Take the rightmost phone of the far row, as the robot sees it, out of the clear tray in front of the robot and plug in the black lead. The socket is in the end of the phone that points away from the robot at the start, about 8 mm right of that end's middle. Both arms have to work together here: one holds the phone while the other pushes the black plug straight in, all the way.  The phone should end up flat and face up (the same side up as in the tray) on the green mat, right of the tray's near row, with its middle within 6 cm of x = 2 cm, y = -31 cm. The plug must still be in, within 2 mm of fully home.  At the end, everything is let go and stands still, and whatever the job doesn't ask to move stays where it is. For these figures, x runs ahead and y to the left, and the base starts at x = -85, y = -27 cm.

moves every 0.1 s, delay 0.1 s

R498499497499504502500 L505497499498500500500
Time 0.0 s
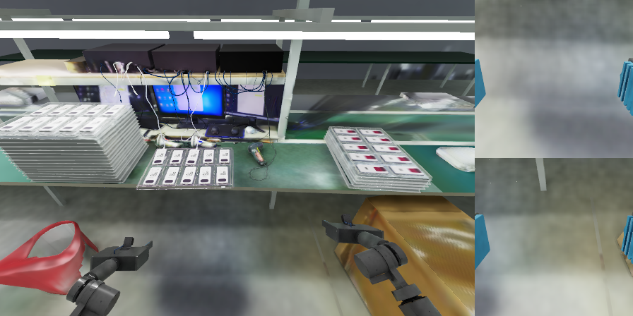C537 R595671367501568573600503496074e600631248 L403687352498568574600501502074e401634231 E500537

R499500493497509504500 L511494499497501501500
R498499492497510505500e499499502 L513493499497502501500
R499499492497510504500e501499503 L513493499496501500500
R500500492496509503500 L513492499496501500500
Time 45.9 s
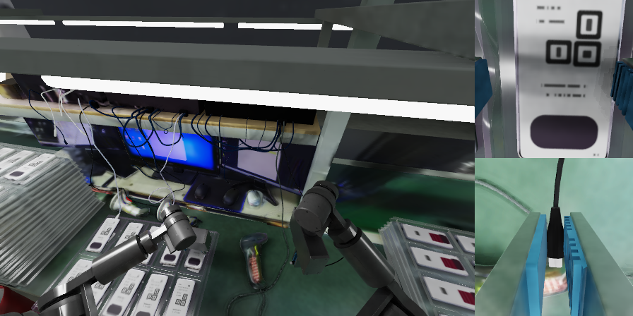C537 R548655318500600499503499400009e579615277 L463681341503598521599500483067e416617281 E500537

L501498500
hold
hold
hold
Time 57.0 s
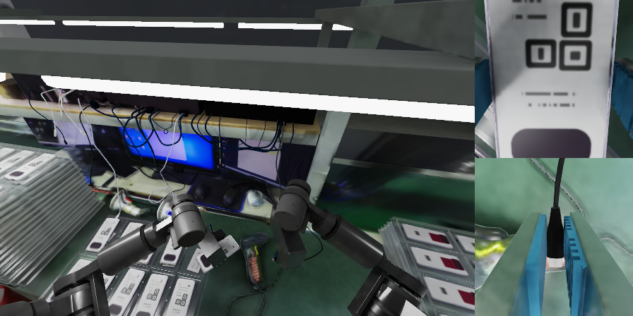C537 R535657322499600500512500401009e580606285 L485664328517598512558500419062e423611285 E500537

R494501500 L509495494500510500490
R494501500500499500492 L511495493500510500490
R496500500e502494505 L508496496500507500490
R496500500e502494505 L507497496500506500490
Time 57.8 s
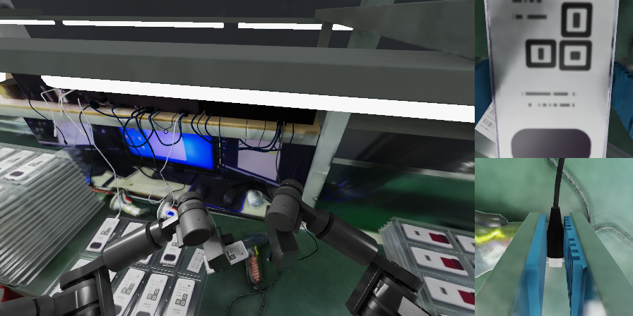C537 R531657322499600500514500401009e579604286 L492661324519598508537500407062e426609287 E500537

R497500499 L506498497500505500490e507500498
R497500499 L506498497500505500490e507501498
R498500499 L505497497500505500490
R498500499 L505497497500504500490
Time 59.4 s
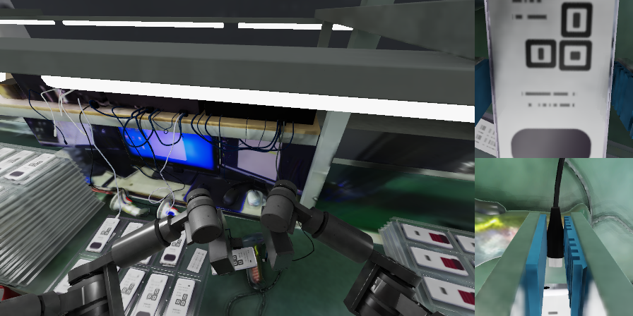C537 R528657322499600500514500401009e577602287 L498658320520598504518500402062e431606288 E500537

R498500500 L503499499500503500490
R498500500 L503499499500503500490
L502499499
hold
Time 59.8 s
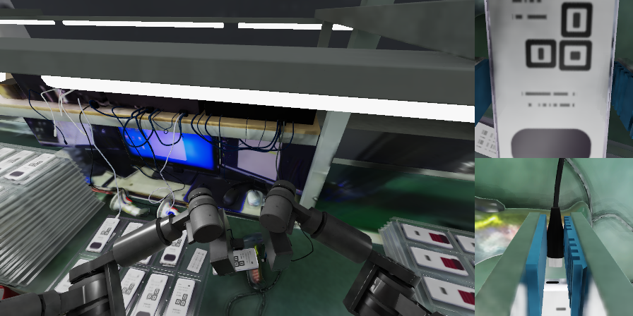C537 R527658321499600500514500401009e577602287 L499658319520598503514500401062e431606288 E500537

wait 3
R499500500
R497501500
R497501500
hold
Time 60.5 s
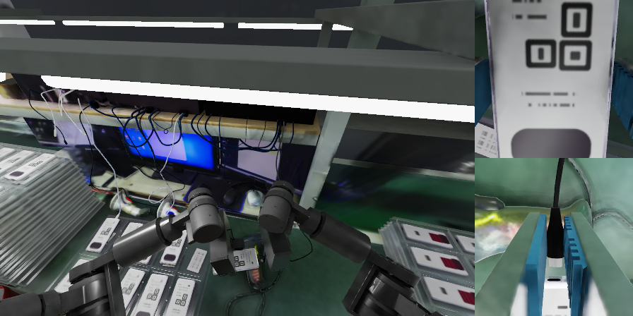C537 R526658321499600500514500401009e576602287 L499658319520598503513500401062e431606288 E500537

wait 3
R499500500
R497500500
R496500500
R497500500
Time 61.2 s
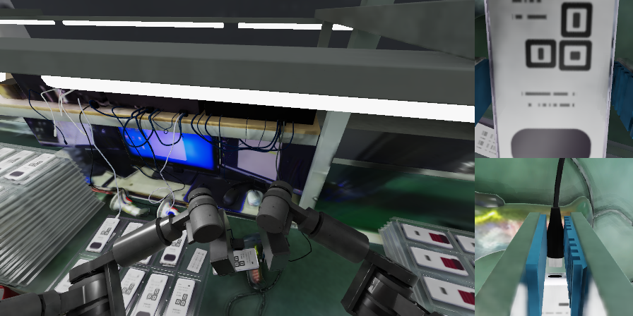C537 R526658321499600500514500401009e575602287 L499658319520598503513500401062e431606288 E500537

R498500500
R497500500
R497500500
R498500500
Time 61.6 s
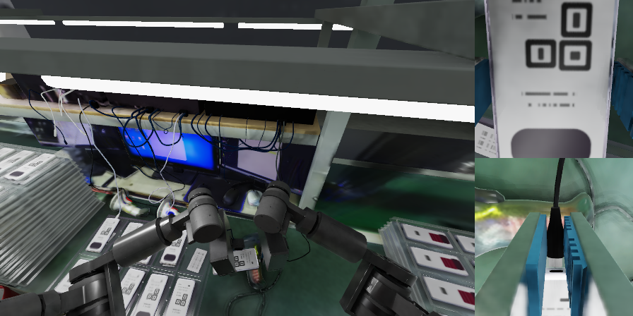C537 R524658321499600500514500401009e574601287 L499658319520598503513500401062e431606288 E500537

R497500499
R497500499
R497500500e501495503
R497500500e500494504
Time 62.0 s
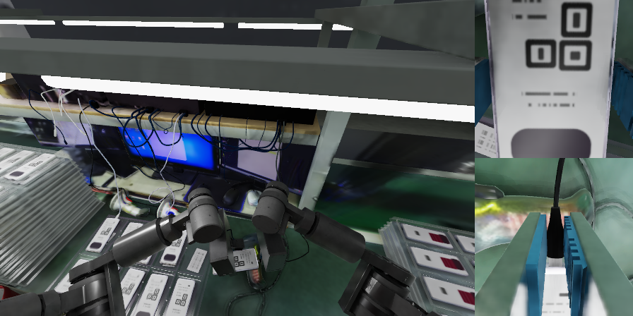C537 R523658321499600500514500401009e574601287 L498658319520598503513500401062e431606288 E500537

R498499500
R500500500
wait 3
R497500500
R495500500
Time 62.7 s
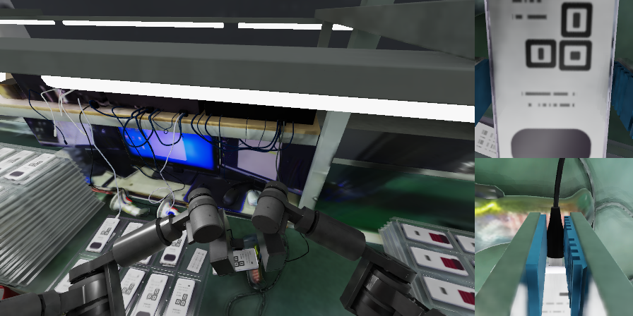C537 R523658321500600499513499401009e574600288 L498658319520598503514500401062e431606288 E500537

R494499499
R493499499
R492500499
R492500499
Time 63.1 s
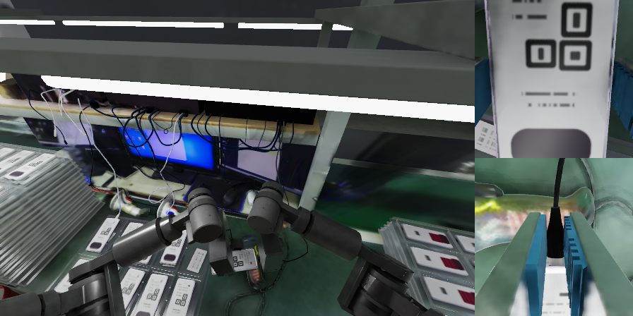C537 R522658321501600499513499401009e572599288 L497658319519598503513500401062e431606288 E500537

R494499499 L502499500
R493499499 L502499500
R492500498 L502499500
R492500498 L503499500
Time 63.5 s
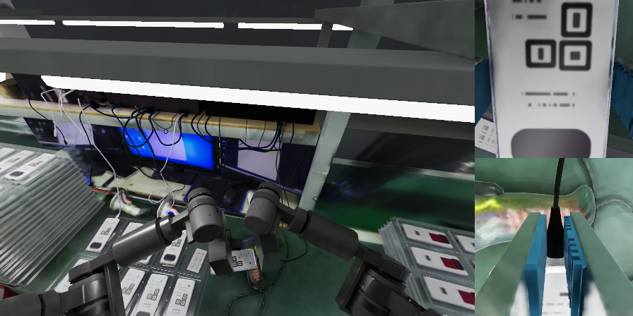C537 R522659321502600500512499401009e571599288 L497658320518598503513500401062e431606288 E500537

R492499499 L503499500
R491499499 L503499500
R491499498 L503499500
R492499498 L504499500
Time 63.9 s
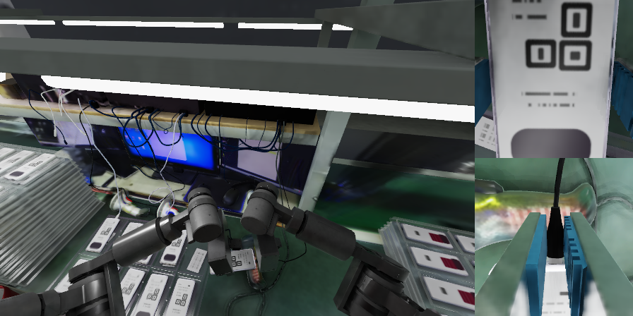C537 R521659321503600500512499401009e570598288 L496658320518598503513500401062e431605288 E500537

R500500500500500500492 L504499499
L504499499
R497499499 L504498500
R496500499 L503498500
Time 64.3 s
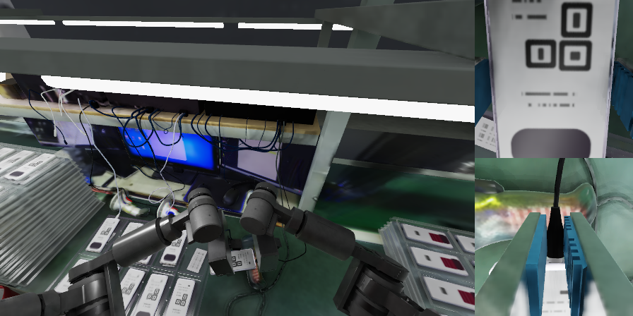C537 R521659321504600500512499401009e570598288 L497659320518598503514500401062e431606288 E500537

R496500499 L503499500
R496500499 L503499500
R495499499 L503499500
R493499499 L503499500
R493500499 L503499499
R493500498 L503499499
R492499498 L504498500
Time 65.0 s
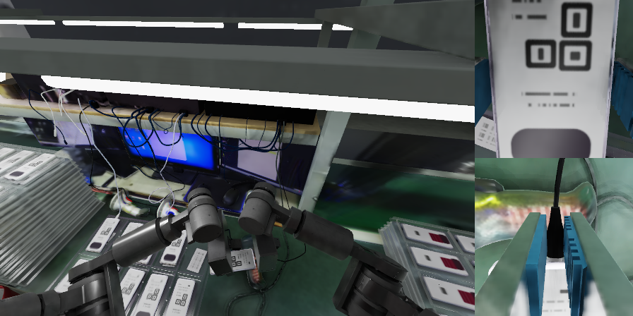C537 R520659321504600500512499401009e569598288 L496659320518598503514500401062e431606288 E500537

R492499499 L504498500
R492499499 L504499500
R500500500500500500492 L504499500
R500500500 L504498500
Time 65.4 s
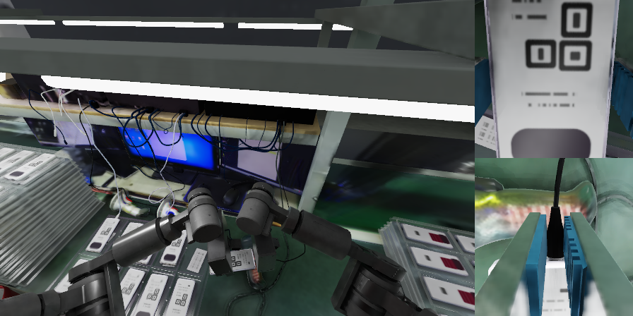C537 R520659321505600500512499401009e568597288 L496659320518598503514500401062e431606288 E500537

R498500499 L504499500
R498500499 L504499499
R499499499 L503499499
R499499500 L503499500
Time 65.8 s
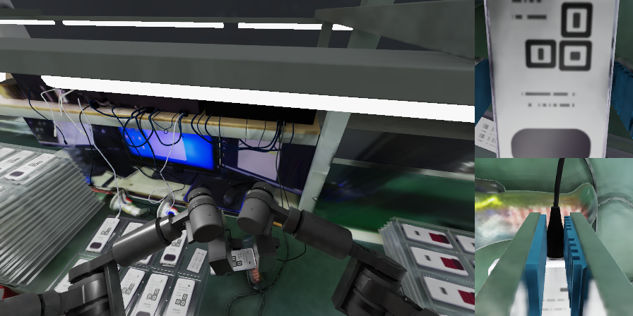C537 R521658322505600500512500401009e568597288 L497658320518598503514500401062e431606288 E500537

R499500500 L503499500
R499500499 L503499499
R500500499 L502499499
L502499500
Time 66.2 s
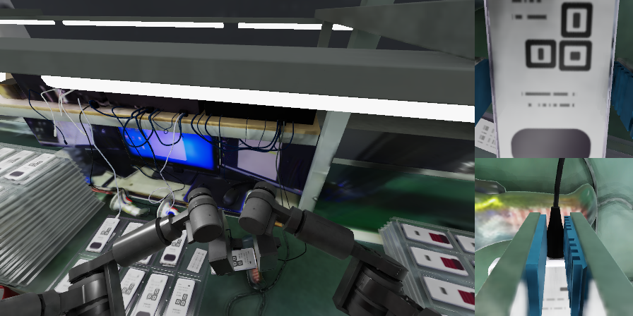C537 R521658322504600500512500401009e569598288 L497658320519598503514500401062e431606288 E500537

L502499500
L502499499
L502499499
R502500500 L502499499
R504499501
R505500501
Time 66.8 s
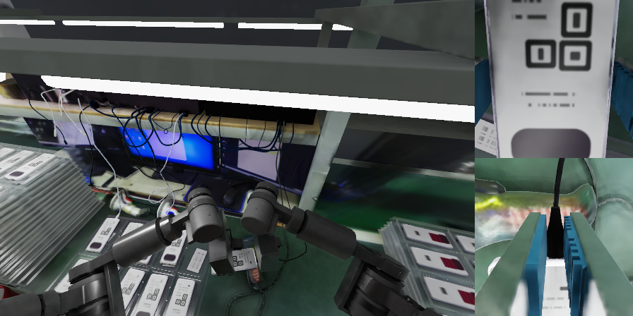C537 R521658321503600500512500401009e570598288 L498658320519598503514500401062e431606288 E500537

R506500501
R504500500500500500522
R502500500500500500522
R501500500500500500509
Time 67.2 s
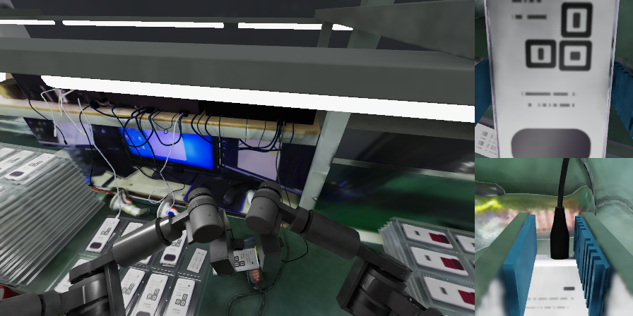C537 R522658321502600500513500401025e572599288 L499658319520598503513500401062e431606288 E500537

hold
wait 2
R501494500
R500488500
R500488500
